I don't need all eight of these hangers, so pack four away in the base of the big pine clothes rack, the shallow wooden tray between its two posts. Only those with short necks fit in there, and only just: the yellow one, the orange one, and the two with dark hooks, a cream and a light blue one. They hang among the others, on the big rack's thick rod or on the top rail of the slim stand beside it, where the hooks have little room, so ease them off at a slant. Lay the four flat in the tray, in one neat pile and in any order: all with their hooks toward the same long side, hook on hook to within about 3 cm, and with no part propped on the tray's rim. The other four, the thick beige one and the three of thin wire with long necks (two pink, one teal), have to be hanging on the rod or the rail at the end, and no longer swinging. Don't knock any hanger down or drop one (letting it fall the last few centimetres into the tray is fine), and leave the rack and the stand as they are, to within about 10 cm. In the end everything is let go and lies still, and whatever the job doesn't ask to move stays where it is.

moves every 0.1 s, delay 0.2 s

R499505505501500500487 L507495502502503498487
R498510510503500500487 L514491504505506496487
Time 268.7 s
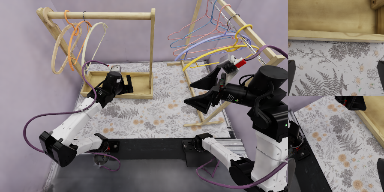C559 R536596311411516544546521586091 L466657360517559579597478495092

R497515517505500501477 L524484506508511493478
R496514520510500502486 L532477510511514491487
R496513524514500503477 L540470512515518489478
R495512527516500504486 L546465513518520488486
R494512530518500504477 L550462512520522487478
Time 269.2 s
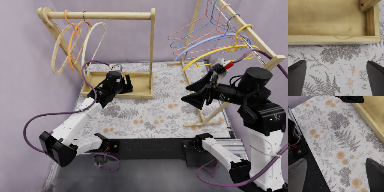C559 R535605316412517543546523586064 L470654361525554580595473489066

R494511531519500504486 L552461512520523487486
R494510531521501505490 L552459511521524487491
R495509530522501505500 L552457510522524487500
R495509530522502505500 L552455508524524487500
R496508530522502505500 L551453505525524487500
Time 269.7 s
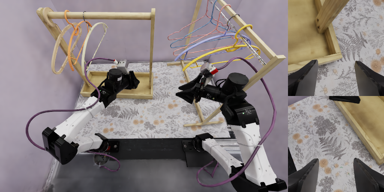C559 R533618327411511545546515588040 L485645365550536579585463463042

R496508529521502505500 L550452504526524487500
R497509529521503505500 L549451502526523487500
R497509529521503505500 L547450500527523487500
R497510530520504505500 L546447498528523487500
R498511530520505505500 L544441496529522486500
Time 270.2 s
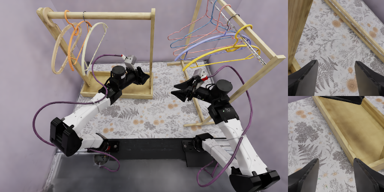C559 R532630337411501546546502589040 L501636369571513569568462437042

R498510529520505506500 L543436495531522485500
R499509528520506506500 L542432493532521484500
R499508526519506505500 L539433491533520484500
R500505523519507505500 L535437489532519485500
R500503520518507505500 L531441487531517485500
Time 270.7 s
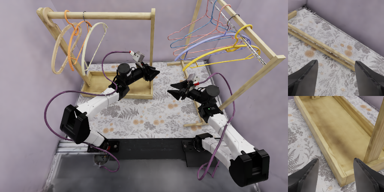C559 R531644349414493550551494586040 L517628371586489551546471416042

R499497516518506505500 L525447486528515487500
R499496514516505504500 L521452486525512488500
R500493511515505503500 L516457486522510489500
R500493508513504503500 L514461487519508490500
R500490504511503502500 L509469489515506492500
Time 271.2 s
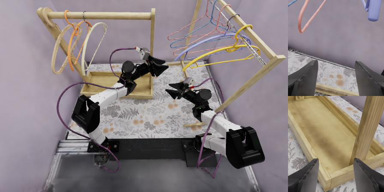C559 R531653357417486554556489582040 L527617370590468530527488405042

R500489502509502502500 L505475490511504494500
R500488500508502501500 L502479492508503496500
R499490500507502501500 L502480493506502496500
R499493500505502501500 L502482494505501497500
R499494500504501500500 L502482495505501497500
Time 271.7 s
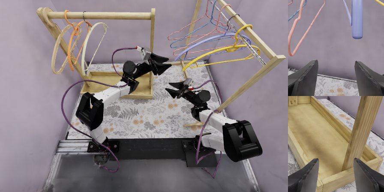C559 R531652358419481555558484580040 L530613368590461521522497402042

R500496500503501500500 L501485495504501497500
R501497501 L501491497503501498500
R500498500 L501498499
L501502500
L501502501
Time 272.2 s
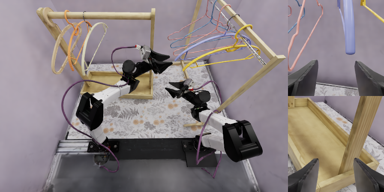C559 R531651358419479555559481579040 L530608367589457518521501402042

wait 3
L506497497
L513494494499499500500
L520490494
L524488498499497501500
L523490506498495501500
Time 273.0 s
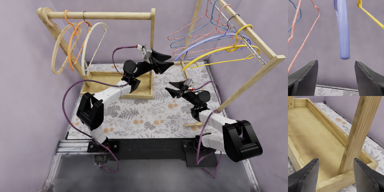C559 R531651358419479555559481578040 L533606364589457516518502402042

L522493512497494502500
L518497514497493502500
L515499514497494502500
L511501513497494502500
L508501512497495502500
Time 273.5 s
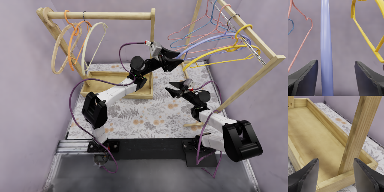C559 R531651358419479555559481578040 L542600362588456514517502402042

L506501511498495502500
L505501510498496501500
L503502509498496501494
L502503508498496501494
L501504507498496501490
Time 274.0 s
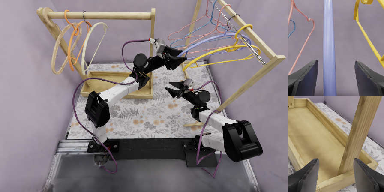C559 R531651358419479555559481578040 L545598364588456516519502402042

L500503506499496501494
L500502506499496501491
L499502507499496501494
L499502506499497501491
L499501504500498500494
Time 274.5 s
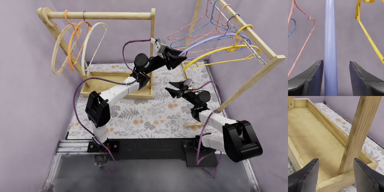C559 R531650358420479555559481578040 L546599364589457517519501402031

L499500502500499500475
L499499501500499500478
L499499500500500500488
L500499500500500500490
L500499500500500500490
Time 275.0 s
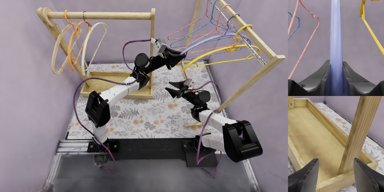C559 R531651358419479555559481578040 L545599366588458520522500402012

L500499500500500500490
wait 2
L499498499
L498497499500500501490
L497495499
L496493499499500502490
L495491498
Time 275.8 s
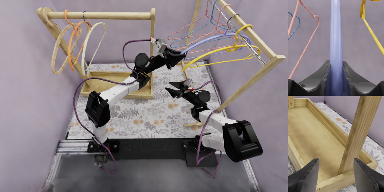C559 R531651358419479555559481578040 L546599366589458520522500402012

L493489497500500503490
L492488496
L491486495500500503490
L491486494500501503490
L490484493500501503490
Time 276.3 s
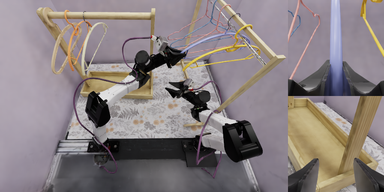C559 R531651358419479555559481578040 L546598366589460521522499403012

L489483493500501503490
L489482493501501503490
L488482493501501503490
L488481493
L487481493502501502490
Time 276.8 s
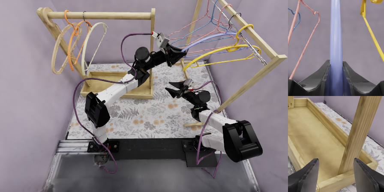C559 R531651358419479555559481578040 L546596366591464522523498403012

L487480493
L487479493502501502490
L487478492
L487477492
L487478492503501500490
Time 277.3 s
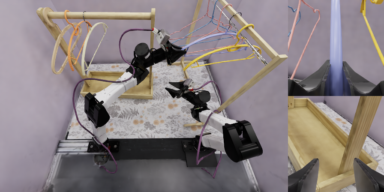C559 R531651358419479555559481578040 L545594366592468522523498403012

L487477492503501500490
L486475492503501500490
L485474492504501500490
L485474491504501500490
L484473491505501499490
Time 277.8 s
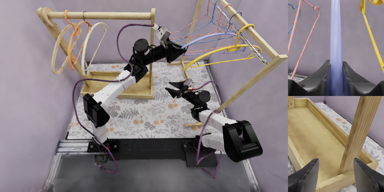C559 R531651358419479555559481578040 L544592366593472523523496403012

L484472491505501499490
L482471490505501498490
L481469490505501497490
L480470490506501496490
L479469489506501496490
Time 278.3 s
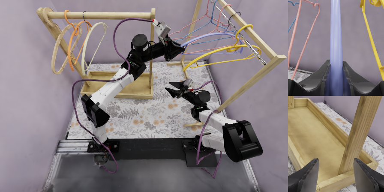C559 R531651358419479555559481579040 L542590366594476523523495403012

L478469488506502496490
L477469486506502496490
L476468484506502496490
L476468482506502496490
L476470482506502496490
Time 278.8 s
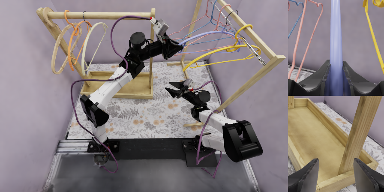C559 R531651358419479555559481579040 L540588367594477524524495403012

L476474483506502496490
L477479485505502496490
L478484487504503497490
L479487489503502497490
L480488489503503497490
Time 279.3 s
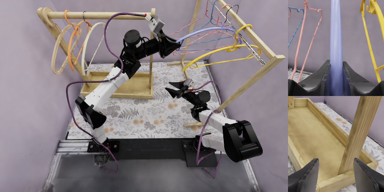C559 R531651358419479555559481579040 L536583364594475524524498403012

L484489488503503497490
L487488488504503497490
L489487489504503497490
L490487489504503497490
L490487490503502497490
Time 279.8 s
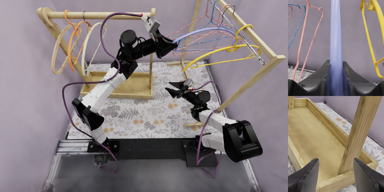C559 R531651358419479555559481579040 L533583364594475524524498403012

L490487490503502497490
L490487491503502497490
L493489493503502497490
L497494496
hold
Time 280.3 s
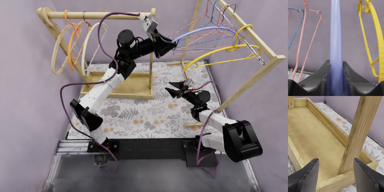C559 R531651358419479555559481579040 L530581362594473522522500403012

L503503502
L502503502
L502503502
L502503502
L502503502
L502503502
L502503502
L502502502
L502502502
L502502502
L502502502
L502502502
L501502502
L502502502
L501502501
hold
